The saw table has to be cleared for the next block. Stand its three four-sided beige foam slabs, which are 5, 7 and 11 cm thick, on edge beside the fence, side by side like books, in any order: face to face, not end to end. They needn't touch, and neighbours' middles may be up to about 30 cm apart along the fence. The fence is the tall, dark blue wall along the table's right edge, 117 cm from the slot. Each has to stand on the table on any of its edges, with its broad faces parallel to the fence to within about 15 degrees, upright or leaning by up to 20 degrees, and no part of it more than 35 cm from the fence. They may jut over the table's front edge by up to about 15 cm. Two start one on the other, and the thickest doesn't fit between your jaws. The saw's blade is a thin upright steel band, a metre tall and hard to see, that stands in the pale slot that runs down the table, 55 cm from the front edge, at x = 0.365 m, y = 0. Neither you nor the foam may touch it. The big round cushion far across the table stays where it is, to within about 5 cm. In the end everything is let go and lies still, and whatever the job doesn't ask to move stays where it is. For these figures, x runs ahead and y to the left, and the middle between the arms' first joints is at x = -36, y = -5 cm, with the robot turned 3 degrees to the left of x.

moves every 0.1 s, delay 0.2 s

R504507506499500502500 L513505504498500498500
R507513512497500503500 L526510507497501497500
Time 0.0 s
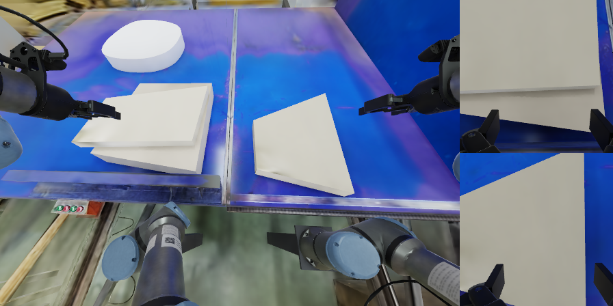C562 R604586330500588548600500499087 L402585325504588548600498497087

R514526522495499506500 L549520514494502494500
R517532528493499508500 L561525517492502493500
R521537532493499509500 L572529520490502492500
R520537532492499509500 L572529520491502492500
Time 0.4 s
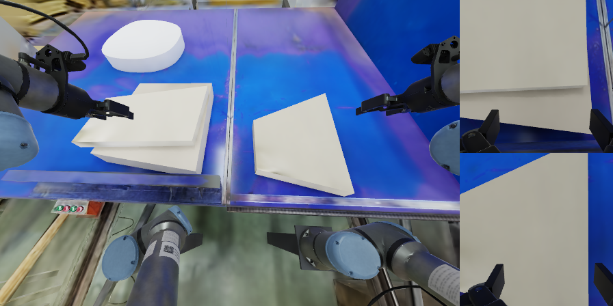C562 R607592335496590544600505500087 L413589329509589544600493496087

R521536532493499509495 L572528520491502492495
R521535533492499510495 L571528520491502491495
R521536533492500509493 L572528520491502491493
R520536533492499509500 L572527520491502491500
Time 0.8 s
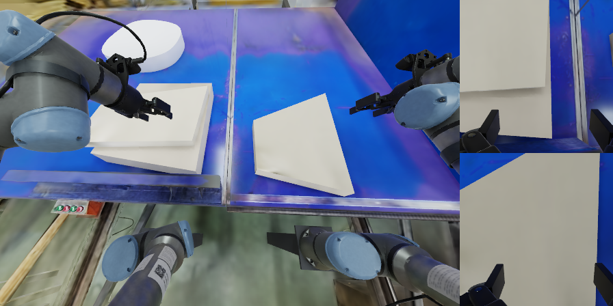C562 R615606346485593535599516500085 L439600336519592533598481495085

R520536532493499509500 L572527520491502492500
R521536533493499510500 L572527520491502492500
R521536533493500509500 L572528520491502492500
R521536533492499509500 L572528520491502491500
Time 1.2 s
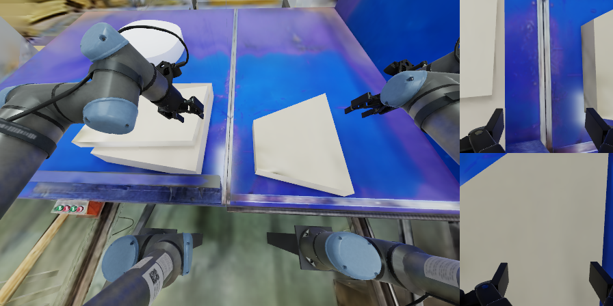C562 R622619358474593525596527499080 L465610344530593522595470495081

R520536532492499509500 L571528521491502492495
R520536532492499509500 L571528521492502492495
R520537532493500509495 L569531522492501493494
R520537532493499509495 L566534523493501493500
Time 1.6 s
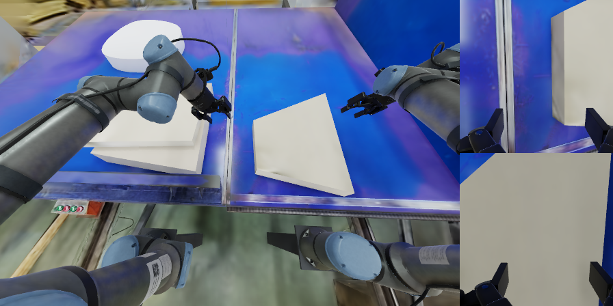C562 R629632370463592516592538496080 L490620351540591511592460497078

R518539528494499508493 L559540526494501494500
R516541524494499507500 L555544527495501495500
R511545516496500505500 L548550530497501497500
R507548512497500503500 L545553532
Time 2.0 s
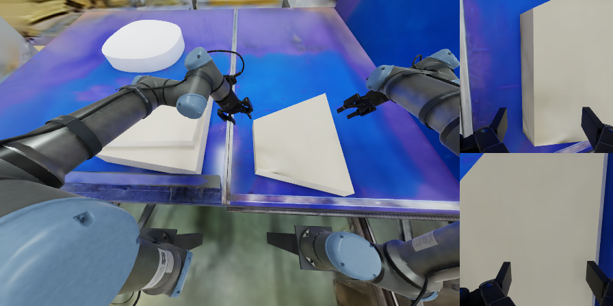C562 R635646381454588507588547494074 L513633360548588503588452499075

R503540505 L540558534
R501530502 L538560535
R500514499 L529549527
R500507500 L521535520
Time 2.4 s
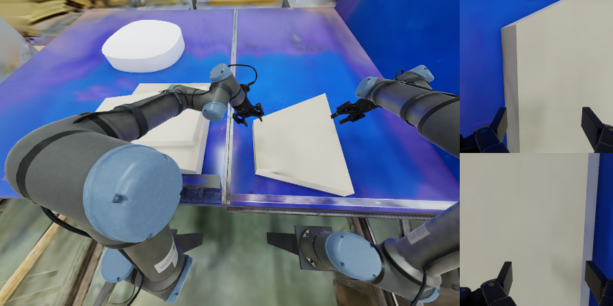C562 R638661385451587504586550492073 L528652372550587501587451499075

L510516509
L505507505
hold
hold
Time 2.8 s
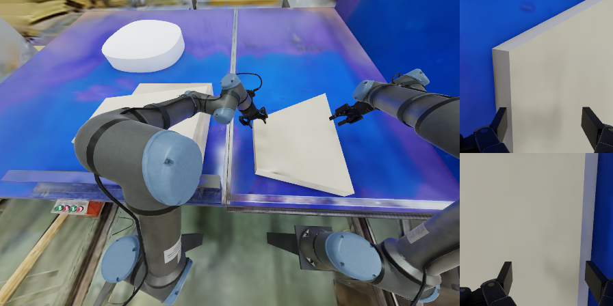C562 R638664384451587504586550492073 L535664379549587501587451500075

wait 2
R500504501 L500505499
R499508501501500501500 L501510499499500500500
R499519501 L501520499
R498526500 L501527499
R499527499 L500526499
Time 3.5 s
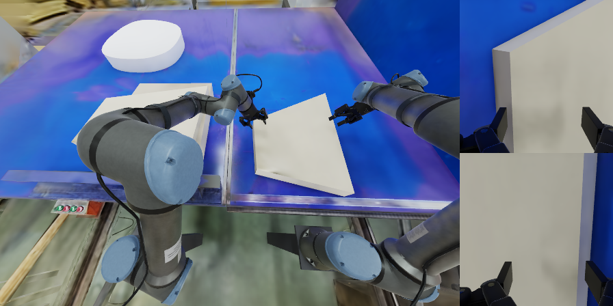C562 R638665385450587505586550492073 L535666379549587500587451500075

R498522499 L501522499
R497514499 L502513499
R496509500 L504509499
R495504499 L504504499
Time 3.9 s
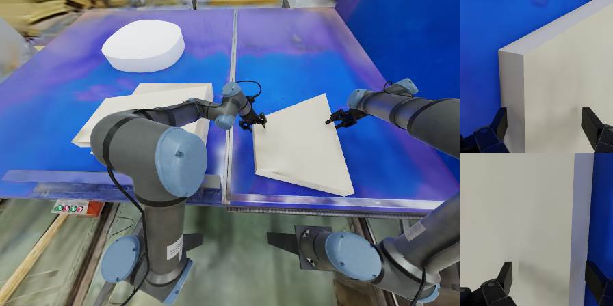C562 R637674385450586505586550493073 L536674379549587500587451500075

R494502500 L505502499
R494501499 L505500500
R494499500 L505499500
R496497499 L502499500501500499500
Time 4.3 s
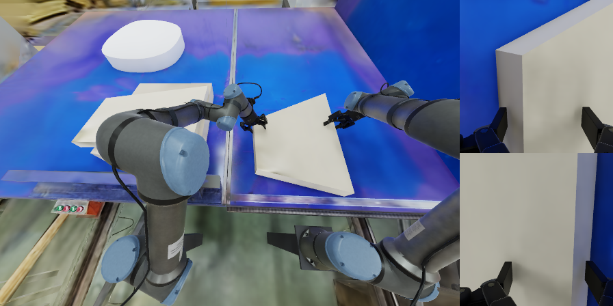C562 R636675385450586505586550492073 L537675379549587500587451500075

R496495499501500500500 L502498499
R497489499503500499500 L502494498503500498500
R497485499504500499500 L502490498503500499500
R497484500504499499500 L502487498504500498500
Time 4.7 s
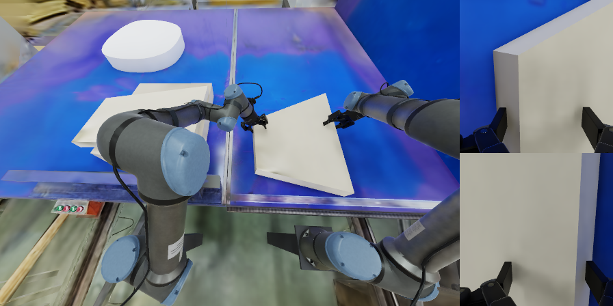C562 R635675385450587506586550493074 L538675379550587501587450500075

R497486500504499500500 L502488499504501499500
R497491500 L502492498503501499500
R497495499 L502495499
R497498499 L502497498
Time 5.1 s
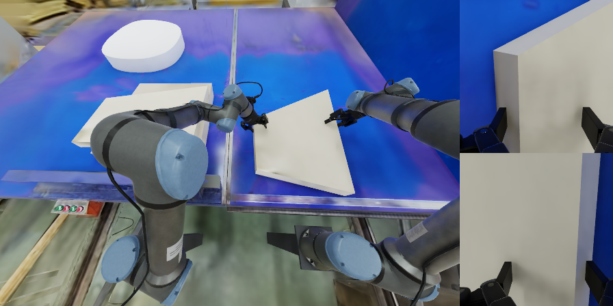C562 R635670385452587510587549495074 L538673379551586505586449497075

R497499499 L502497499
R497498500 L502497499
R498498500 L502497499
R497498500 L502497499
R497498500 L502497499
R497498500 L502497499
R498498500 L502497499
R498498500 L502497499
R497498500 L502497499
R497498500 L502497499
R497495500 L503495499
R497492500502500500500 L504493499502500499500
R497487499503500499500 L505489499504500498500
R497484499505500499500 L506486498505500497500
R498482498505500499500 L507484498505501497500
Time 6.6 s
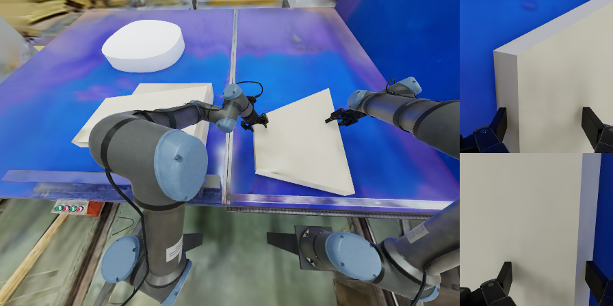C562 R635668385452587511587549496074 L538672379551586506586450497075

R498482499505500500500 L507484498505501498500
R498481498505500500500 L507484497506501498500
R497482498505499500500 L506485497506500498500
R497481498505499499500 L506485497506500497500
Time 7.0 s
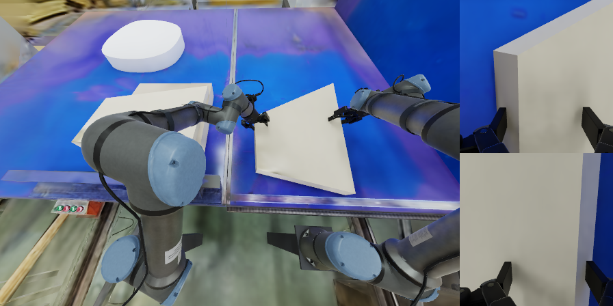C562 R636663385454587517588547499074 L539668379552585511585448494075

R498482499505499499500 L507485497505500497500
R498482498505500499500 L507484496505501498500
R499482497506500500500 L507484496505501498500
R498482497506499500500 L507484497506501498500
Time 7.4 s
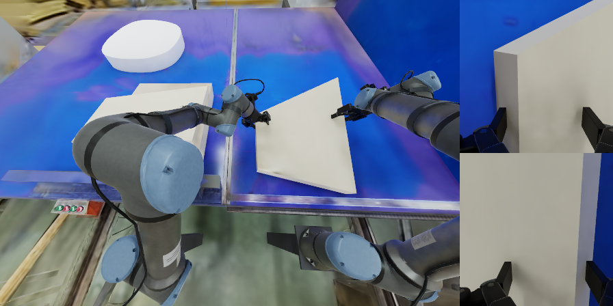C562 R637657384456587522589545502074 L539664379554583517584447491075

R498482498505499500500 L507485497506501497500
R498482498505499499500 L506485497506500498500
R498482497505500499500 L507484496506500498500
R498482496506499499500 L507484496506500498500
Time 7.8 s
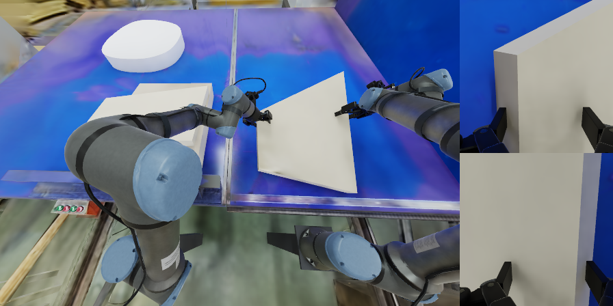C562 R638651384457586528590544505074 L541660378555581522584447487075

R498482497505499500500 L507485496506501497500
R498482497505499500500 L507485496506501497500
R499482497505499500500 L507485496506501497500
R499482497506499499500 L507484496506501498500
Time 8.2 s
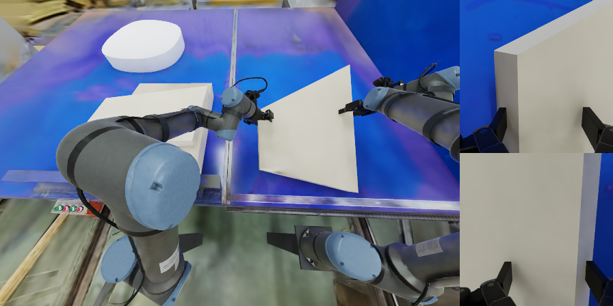C562 R639645383458585533591541508074 L542656378556578528583446484075

R498483497506499499500 L507484496506501498500
R498483497506500499500 L507485497506500498500
R498483496506499500500 L507485496506500497500
R499482496506499500500 L507485496506500497500
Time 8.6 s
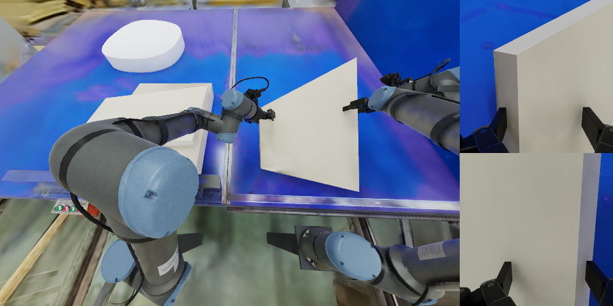C562 R640639382460583539591539511074 L543652378557575533582446480075

R498482496506499500500 L507484496507501498500
R498482496506499499500 L507485496507501498500
R498483496506499499500 L507485496507501498500
R499483496506499499500 L507485496506500497500
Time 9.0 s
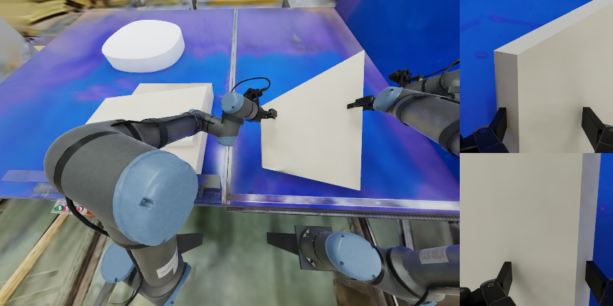C562 R641633381461580545592537514074 L544648377559571539581446477075

R499483496506499499500 L507484496506500498500
R499483496506499499500 L507485496507500498500
R499483496507499499500 L507485496507501498500
R499483496507499499500 L507485496507501497500
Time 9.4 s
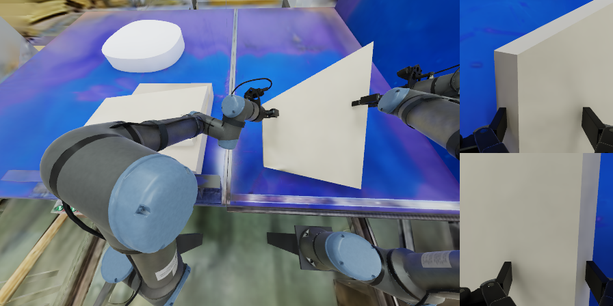C562 R642627380462577551593533518074 L545644377559567545580447473075

R498483495507498499500 L507485496507500497500
R498483495507498499500 L507485496508500497500
R499483495507499499500 L507486497508500498500
R499483496507499499500 L507486497508501498500
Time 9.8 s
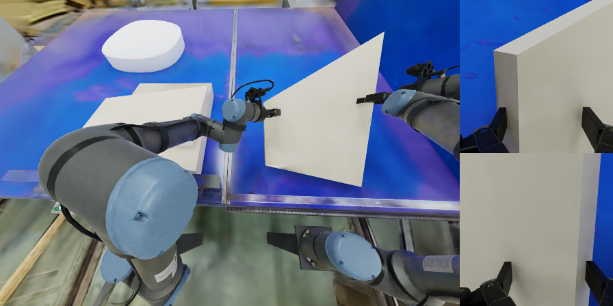C562 R643621379464574557593530521074 L547640377561561551579447469075

R499483495507499499500 L508487496507501498500
R499484495507498499500 L507488496508500497500
R499484495508498499500 L508488496508500497500
R499483495508498499500 L507488497508500498500
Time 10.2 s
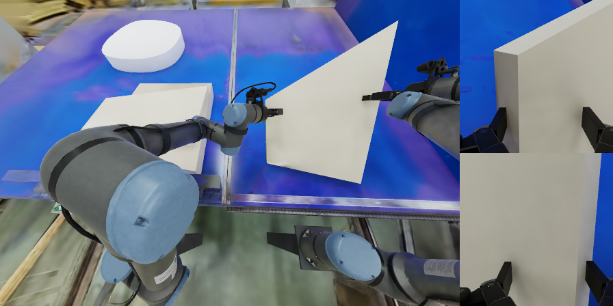C562 R644615377465569563594525524074 L548636377562555556578449464075

R499483495508499499500 L508488497508501498500
R499483494508499499500 L508488497509500498500
R499484495509498499500 L508488497509500497500
R499484494509498499500 L508488497509500498500
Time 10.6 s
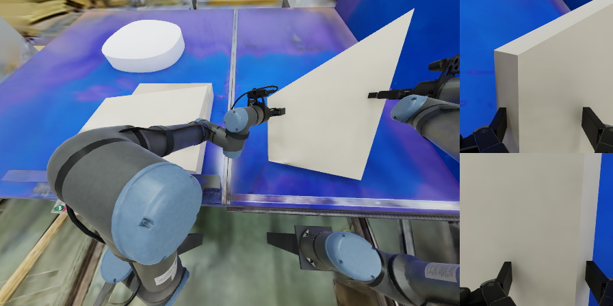C562 R645609376466563570594521527074 L550632377562548562578451460075

R499484494509498499500 L508488496509500498500
R500484494510498498500 L509489496510500498500
R500484494510498498500 L509488497511500497500
R500484494511498498500 L509488497512500497500
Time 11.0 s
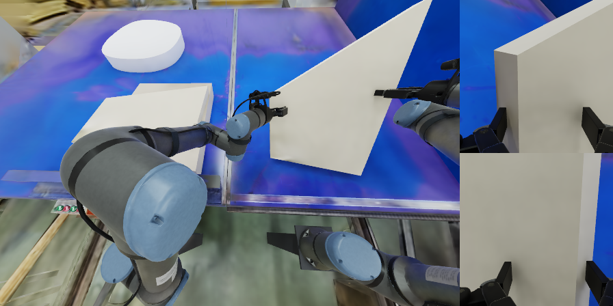C562 R646603374466555576594516531074 L552629377562539568577454456075

R500485493511498498500 L509487498512500497500
R500485492513497498500 L509488498513499497500
R500487492513497498500 L510489499514499497500
R501488492514498498500 L510490499515499497500
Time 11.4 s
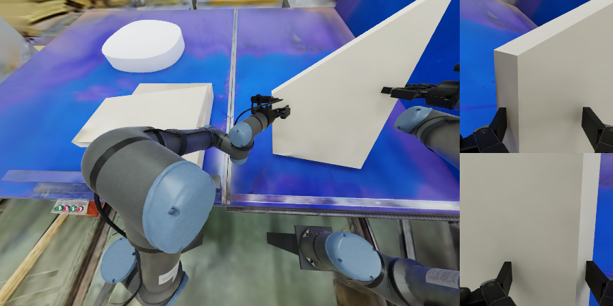C562 R647597372466545583594508534074 L554625377562527574576459451075

R500489492515498498500 L509491500515500497500
R500492491515498498500 L508493500516500497500
R499494491515498498500 L508494501516500497500
R499498491515498498500 L508496501516500497500
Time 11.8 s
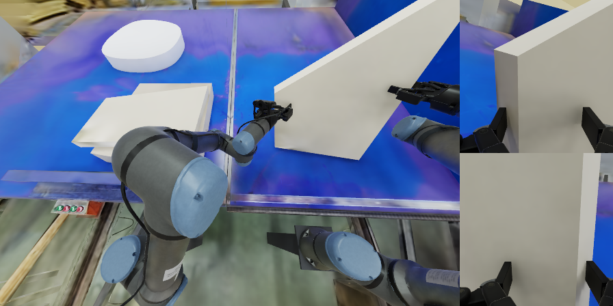C562 R648592369466530589593498536074 L556622377561511578576466445075

R499499492515498498500 L507497502515500497500
R498501493511498498500 L506499501512500498500
R497502495508498499500 L505499500509501498500
R497502497504499499500 L504499499504501499500
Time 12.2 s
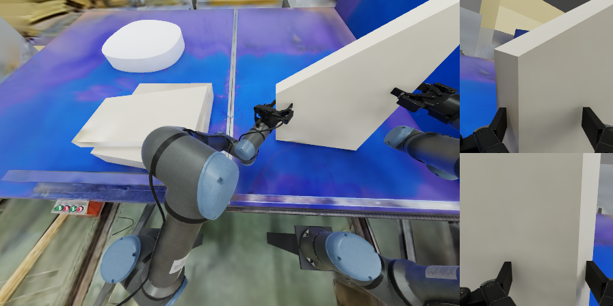C562 R649591366465514593593489536074 L558622379560494580576474440075

R497502499 L504499498
R496500500 L503498498
R496500500 L503497497
R496500499 L503497497
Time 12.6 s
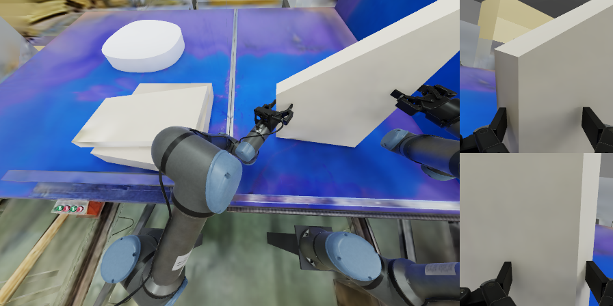C562 R649591366465509593592486536074 L558622380560489579576476439075

R496500499 L503497497
R496500499 L503497497
R496499499 L503497497
R496499499 L503497497
R496500499 L503497497
R496500500 L503497497
R496500500 L503497497
R497500500 L503497497
R496502500 L503501497
R496504501499499500500 L503505497
R495506500 L503506497
R496506500 L503505497
R498504499 L502502497
R499503500 L500501498
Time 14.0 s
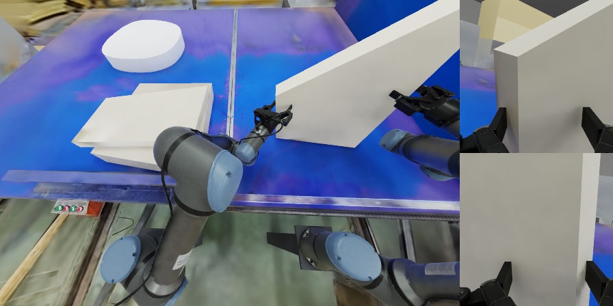C562 R649592366466510593592486536074 L558624380560489579576476439075

R504501499 L496501498
R507499498 L492502500
R507496492496500500500 L488495495499503504500
R503494486493502500500 L486486491498504508500
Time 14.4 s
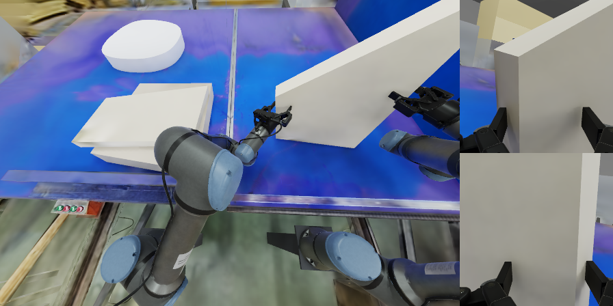C562 R650593366465510593592486536074 L557625379561489579575477439075

R497487477488505501500 L470475485497508516500
R495484473486508502500 L456472485497511520500
R489477475485514503500 L436471487497513523500
R485474482487518502500 L430474489497513522500
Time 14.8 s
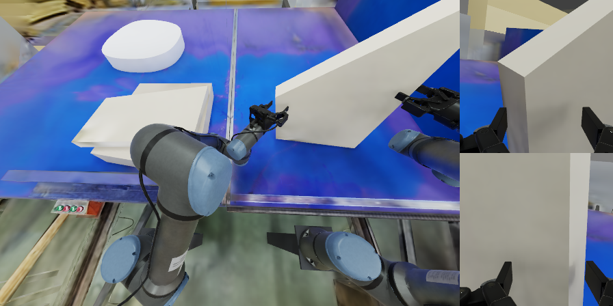C562 R651591360468519593593490534074 L550621375567500575574484434075

R479469489489523502506 L422477492497512523506
R477468493490525502506 L421478493497512523506
R474466495490527502509 L419479493498512523508
R474466495490528502500 L419479493498512522500
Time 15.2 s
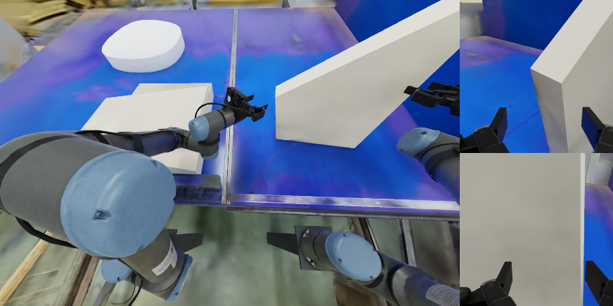C562 R646581354489534593599497512076 L525612371575524562564500423077

R473465496490528502506 L418480493497512522505
R473466497491528502500 L419480493497512522500
R472468500492529502505 L419484497498511520505
R472471502493531502500 L419489501498510519500
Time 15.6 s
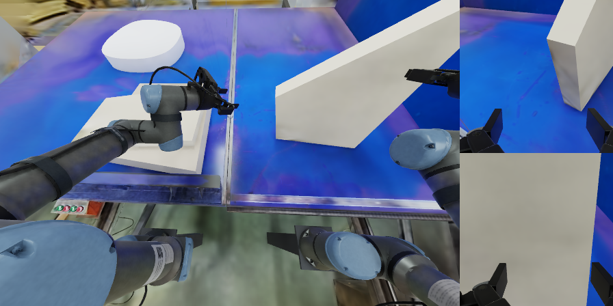C562 R637569353521546586597498478084 L496606368573547549550513414084

R470473507495533503500 L419499509498508516500
R470476511497533503500 L419505513498508514500
R469479514498534503500 L419511517499507512500
R469480514498534502500 L419513517498507512500
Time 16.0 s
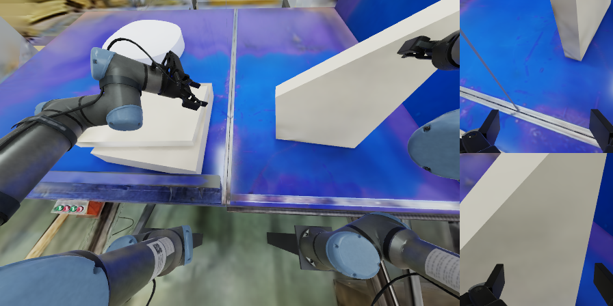C562 R626559354550554568581498442087 L467603369566565539535519408087

R470481515498535503500 L419514518498506512500
R470483516498536503500 L419514518498506511500
R477490521499536504500 L419514518499506511500
R483496525499535505500 L419514518499506511500
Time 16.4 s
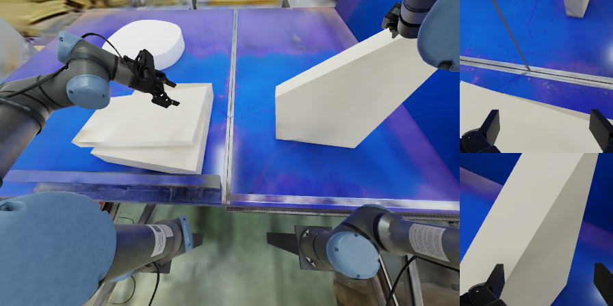C562 R615552359571558539550498413087 L438607375558575531524521405087

R493504532500535506500 L419514518498506512500
R497508536501536507500 L419514518498506512500
R501511531501528506500 L419514518498506512500
R501509523501520504500 L419514518498506511500
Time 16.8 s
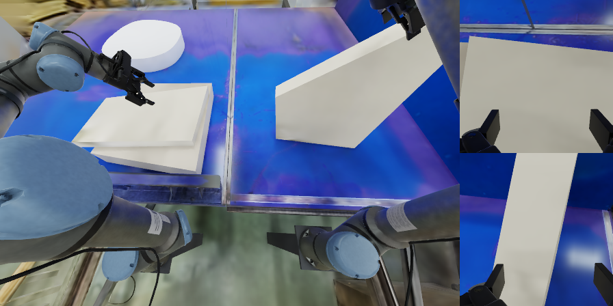C562 R610550368577563505508499400087 L409612381549583526513522403087

R500505510500509502500 L419514518498506511500
R500501504501504500500 L419514518498506511500
L419514517498506511500
L419514518498506511500
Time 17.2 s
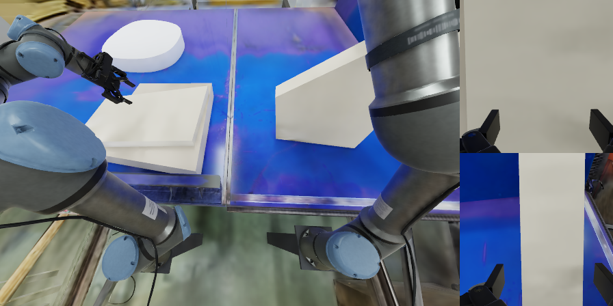C562 R609553376574567488485500401087 L380617387538590520503521402087

L419514517498506511500
L420515518499506511500
L422519518499505509500
L425523519499504508500
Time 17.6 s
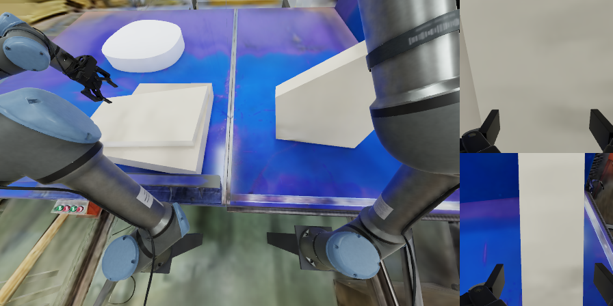C562 R610553376574566489485500401087 L351622394527595515492518402087

L428529519499502505500
L431532519
L434536520
L435537520
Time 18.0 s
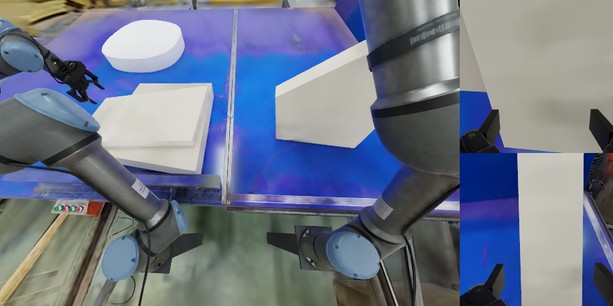C562 R610553376574567489485500401087 L324630400518597513486516402087

L449531516
L462523510
L483511504
L492505501
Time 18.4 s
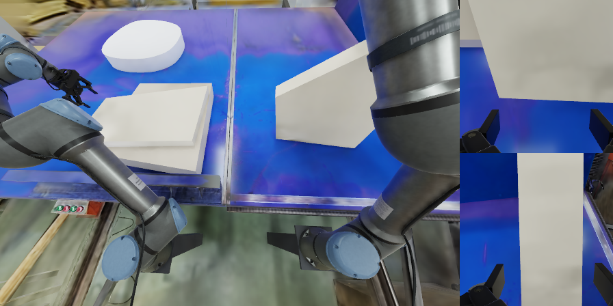C562 R610553376574567489485500401087 L303642407518597513486516402087

hold
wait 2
R502504499 L500506499
R503507497499500501500 L501511499
R509512496 L501522499
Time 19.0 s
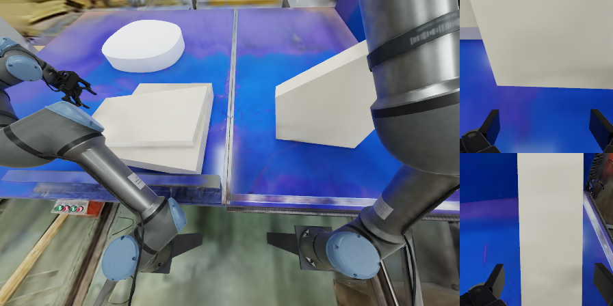C562 R610553376574567489485500401087 L300644408518597513486516402087

R514514495 L501526499
R518517496 L503528499500501501500
R518516497 L505524499
R514512498 L511512498
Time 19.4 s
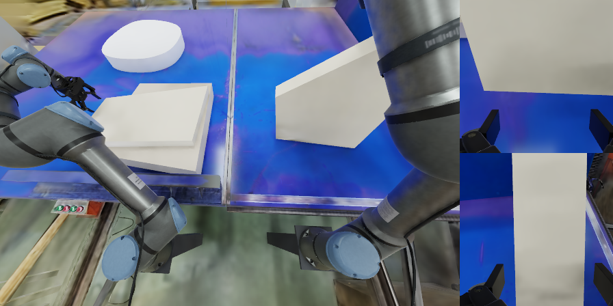C562 R613557374573567488485499401087 L301653407519597513487515402087

R511508498 L515504497
R506504499501500500460 L518497496
R503502500500500500460 L518497496
R501500501500500500460 L519497496
